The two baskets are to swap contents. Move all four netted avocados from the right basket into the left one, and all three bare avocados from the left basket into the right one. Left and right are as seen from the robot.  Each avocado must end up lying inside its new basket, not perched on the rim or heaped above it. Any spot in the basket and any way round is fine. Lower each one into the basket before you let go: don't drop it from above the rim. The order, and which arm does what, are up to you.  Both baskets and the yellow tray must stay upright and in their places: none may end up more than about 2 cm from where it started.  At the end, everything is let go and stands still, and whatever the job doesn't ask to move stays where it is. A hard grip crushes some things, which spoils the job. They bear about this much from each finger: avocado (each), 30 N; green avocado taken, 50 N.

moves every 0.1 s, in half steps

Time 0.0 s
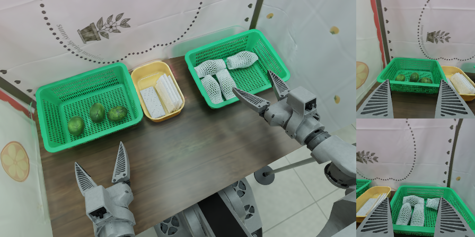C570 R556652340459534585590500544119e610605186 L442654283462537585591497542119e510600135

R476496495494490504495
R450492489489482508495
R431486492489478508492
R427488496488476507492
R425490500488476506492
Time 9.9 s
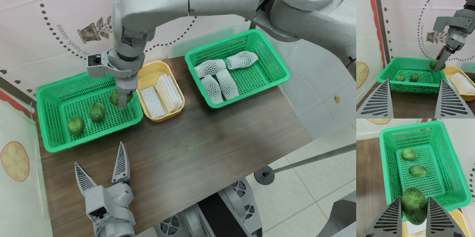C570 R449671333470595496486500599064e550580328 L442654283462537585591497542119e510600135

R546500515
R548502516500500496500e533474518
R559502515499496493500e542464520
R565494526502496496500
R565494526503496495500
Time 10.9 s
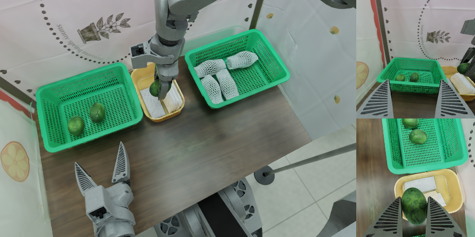C570 R482671342483598495480502598064e571568336 L442654283462537585591497542119e510600135

R563494526502492490500
R571500523501492489500
R567498523502494490500
R567498523501494489500
R569498522501492489500
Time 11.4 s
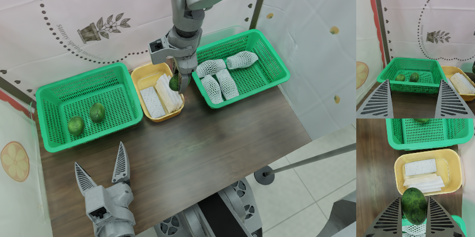C570 R501671348494600495474503597064e579562336 L442654283462537585591497542119e510600135

R567498523501492489500
R568498521501492489500
R569498522501492489500
R568498521501494489500
R568498521501494489500
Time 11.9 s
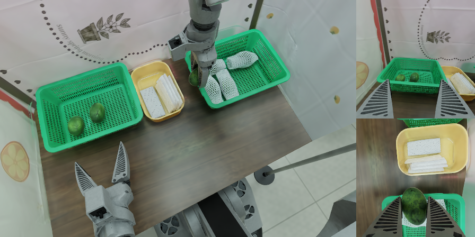C570 R519671353504600495469506595064e586557336 L442654283462537585591497542119e510600135

R569500522501492489500
R568500521499492488500
R568498521499492488500
R571498523499492488500
R568498519499494488500
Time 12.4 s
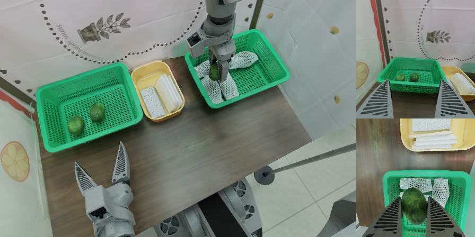C570 R537671358515599495464510593064e591552335 L442654283462537585591497542119e510600135

R568500519499494488500
R570502520499492488500
R570502520499492488500
R568504519499492488500
R570508520499492488500
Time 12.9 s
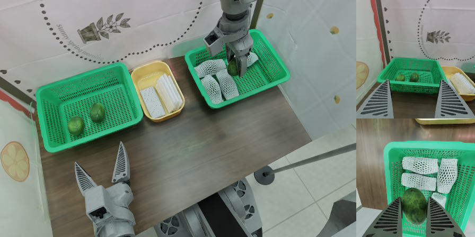C570 R552671362524597496460514590064e596550334 L442654283462537585591497542119e510600135

R568510519498492490500
R567516518498494490500
R568522519498496490500
R567524518498496490500
R562536514497496492500
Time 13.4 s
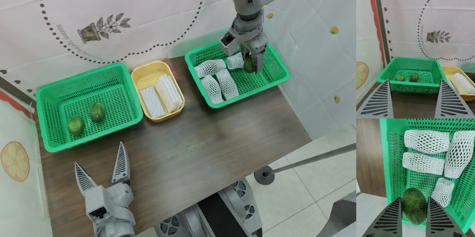C570 R570676368533594496457519588064e600551333 L442654283462537585591497542119e510600135

R559550510496496494500
R557556510496496494500
R544564505
R532574502
R528570498
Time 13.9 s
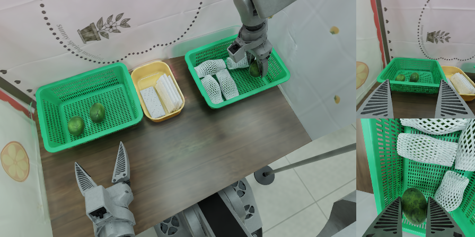C570 R579689371535594496455520587064e602558334 L442654283462537585591497542119e510600135

R520564494
R512560493
R506548492
R503538493
R503522495498500499514
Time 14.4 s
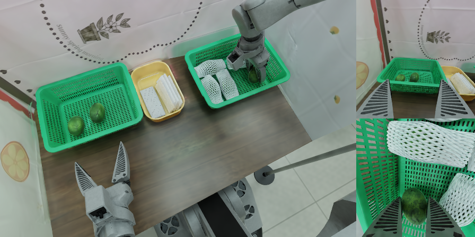C570 R581700371536593496456521587066e600565335 L442654283462537585591497542119e510600135

R502512496498500499514
R500506496498498499509
R501506494
R502504492
R503504493
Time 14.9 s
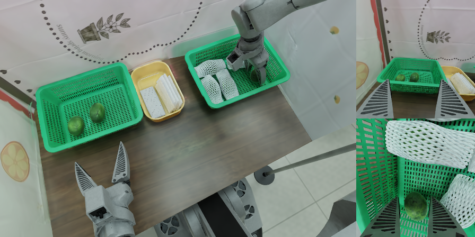C570 R581700371536593496456521587076e600565335 L442654283462537585591497542119e510600135

R496480498
R492456503
R478432527509508504500
R470422544518516509500
R465436559522522510500
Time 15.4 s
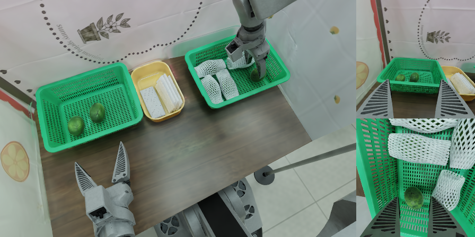C570 R576689374533594498461515591076e601560334 L442654283462537585591497542119e510600135

R469458561517520510500
R479474554514516509500
R489484532509510504500
R492492527507508503500
R488494530507506503500
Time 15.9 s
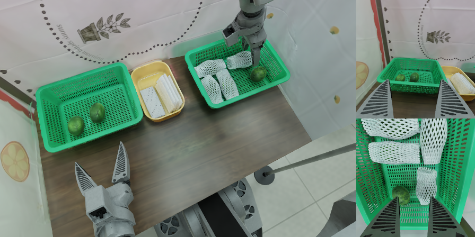C570 R572684384528596504470505595076e600559334 L442654283462537585591497542119e510600135

R489498528505506503500
R492500523504506502500
R494500517
R494500513502504501500
R493500510e502512501
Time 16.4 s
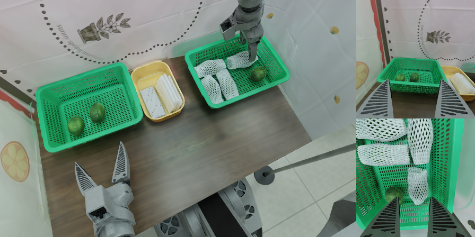C570 R569683389527596506473502596076e599561335 L442654283462537585591497542119e510600135

R495500511502502501500e504512502
R502502510502504501500
R501500512
R500498509
R500500504
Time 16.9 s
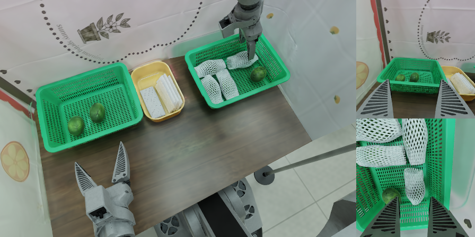C570 R569683391526596506475501597076e599563335 L442654283462537585591497542119e510600135

hold
hold
hold
R505512503498504504508
R513524506494506508508
R519538502489508510505
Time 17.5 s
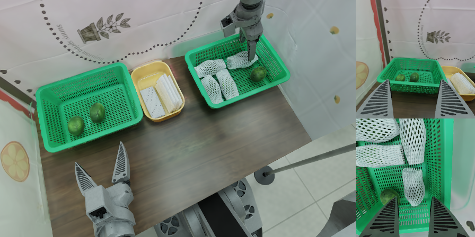C570 R570686392523597503477502597082e599565335 L442654283462537585591497542119e510600135

R514546498486510511500
R511548496490508506500
R509546495495504502500
R505538494
R503532495
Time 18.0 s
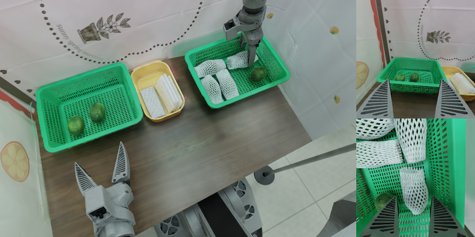C570 R572696392519598497481507598082e599573335 L442654283462537585591497542119e510600135

R503532495
R503532495
R503530495
R500528496
R499518497499500502495
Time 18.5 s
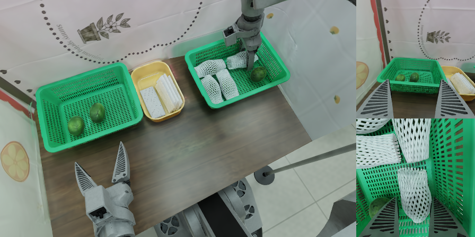C570 R573702391519598497481507598082e599577335 L442654283462537585591497542119e510600135

R499508497500500500495
R499502497500500500492
R499502497500500500492
R500500500500500500492
R500500500500502500492
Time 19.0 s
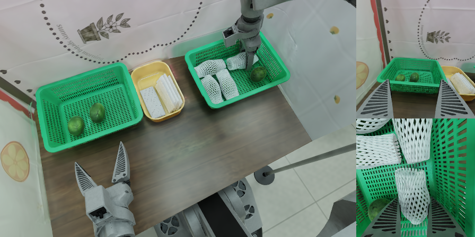C570 R573703391519598497480507598071e599577335 L442654283462537585591497542119e510600135

R500500500500502500495
R500500500500500500495
R496480498500500500506
R493460497
R491428500
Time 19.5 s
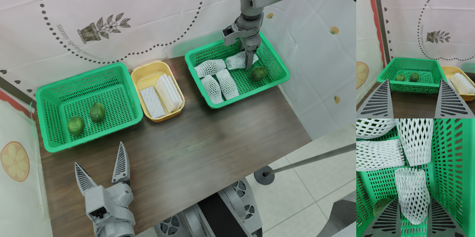C570 R571699389519598496480508598071e599574335 L442654283462537585591497542119e510600135

R493410501
R493400506
R495398506
R498398508
R500398509
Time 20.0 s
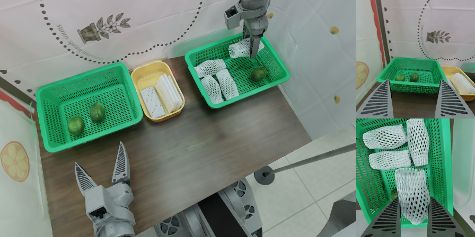C570 R570679388519598495480509598071e602562334 L442654283462537585591497542119e510600135

R502436510
R502472510
R505494503
R505496503
R505496503
R505496503
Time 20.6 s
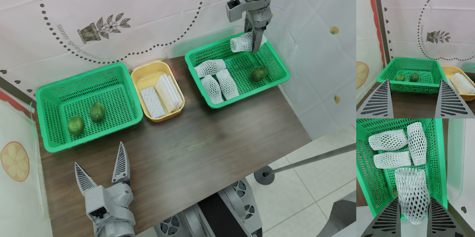C570 R569671389519598496480508598071e603557333 L442654283462537585591497542119e510600135

R504496502
hold
hold
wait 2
R472500489
R444500478502498501500
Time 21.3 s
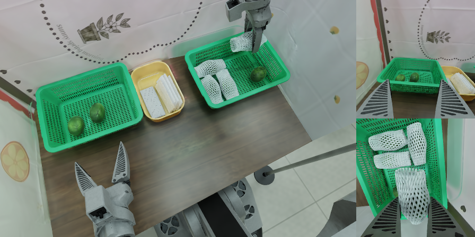C570 R567670389519598497481507598071e602557334 L442654283462537585591497542119e510600135

R451502481
R453506478499494502500
R438504473498494504500
R425504467498492504500
R429506468500488504500
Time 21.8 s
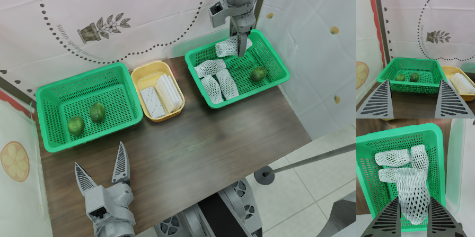C570 R553670383517599498476506597071e596556335 L442654283462537585591497542119e510600135

R427506467502486505500
R428506466502486505500e470492503
R428506466500484504500e468492502
R426502469502482505500
R423500472503480508500
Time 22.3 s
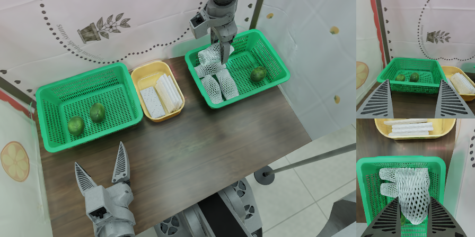C570 R536670376513599503463502593071e590554335 L442654283462537585591497542119e510600135

R425502467502482505500
R423502466502482505500
R426506465502482505500
R429506464502482505500
R427506463502482505500
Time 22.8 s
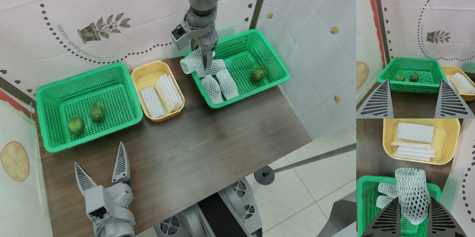C570 R521670371508599507451498587071e583554335 L442654283462537585591497542119e510600135

R429506464502482505500e470518503
R429506464502482505500e468522502
R431510463501482503500
R430508465503482504500
R426506465505480504500
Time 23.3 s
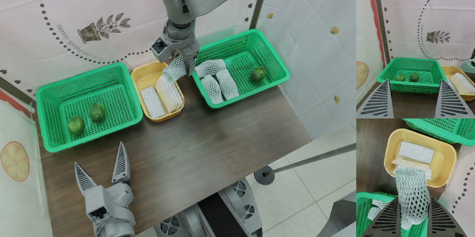C570 R504670364503599511439493579071e575556335 L442654283462537585591497542119e510600135

R424506464505480504500
R425506462503480504500
R425504467503482504500
R423504466505480504500e457522493
R424506464505480504500e460524492
